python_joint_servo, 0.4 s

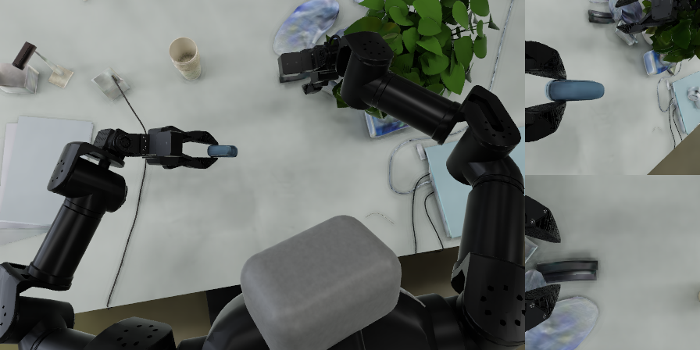R joints -68 -32 82 -76 -6 36 48, 593 -142 76, 27 21 -94, 96 -2 27, 55. L joints -23 55 -33 -109 9 12 -69, 399 123 174, -3 -72 -70, -96 20 -17, 28. Camera 156 48 1130, 17 -3 -98, -18 -98 0
right.servo_j([-1.181, -0.556, 1.437, -1.325, -0.100, 0.632, 0.839])
right.gripper.move(0.055)
left.servo_j([-0.410, 0.957, -0.567, -1.901, 0.165, 0.212, -1.205])
left.gripper.move(0.028)

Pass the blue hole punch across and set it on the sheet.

right.servo_j([-1.193, -0.522, 1.453, -1.221, -0.083, 0.566, 0.858])
right.gripper.move(0.060)
left.gripper.move(0.000)
